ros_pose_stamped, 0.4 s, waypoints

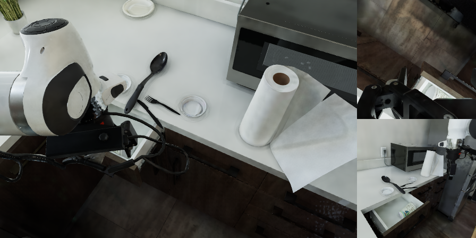R 341 155 199, -5 -15 -99, -59 80 -9, 88. Camera 164 -146 794, 49 30 -82, 52 -85 0
pose: {position: {x: 0.3413, y: 0.1546, z: 0.1991}, orientation: {x: 0.309, y: -0.948, z: 0.063, w: 0.046}}
gripper: {position: 0.0880}

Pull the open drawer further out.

pose: {position: {x: 0.3686, y: 0.3019, z: 0.1125}, orientation: {x: 0.541, y: -0.840, z: 0.029, w: 0.026}}
